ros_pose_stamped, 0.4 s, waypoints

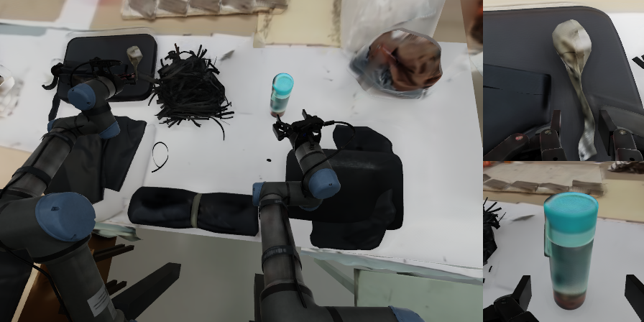R 809 -299 175, 86 27 -43, 30 -96 0, 86. L 984 396 67, 74 4 -67, 6 -100 0, 37. Camera 467 -195 870, 22 7 -97, 11 -99 -4
right_pose: {position: {x: 0.8091, y: -0.2993, z: 0.1755}, orientation: {x: -0.835, y: -0.126, z: -0.529, w: 0.080}}
right_gripper: {position: 0.0863}
left_pose: {position: {x: 0.9836, y: 0.3958, z: 0.0666}, orientation: {x: -0.914, y: -0.027, z: -0.404, w: 0.011}}
left_gripper: {position: 0.0372}

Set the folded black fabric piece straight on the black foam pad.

right_pose: {position: {x: 0.8091, y: -0.2993, z: 0.1754}, orientation: {x: -0.835, y: -0.127, z: -0.529, w: 0.080}}
right_gripper: {position: 0.0869}
left_pose: {position: {x: 0.9548, y: 0.4251, z: 0.1097}, orientation: {x: -0.903, y: -0.183, z: -0.388, w: -0.032}}
left_gripper: {position: 0.0366}
